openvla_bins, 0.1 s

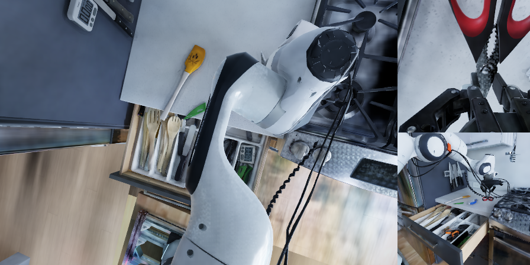R 218 -196 557, 12 -27 96, -96 23 18, 24. Camera 663, -19 1 -98

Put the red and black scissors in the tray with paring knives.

123 135 129 129 127 130 1
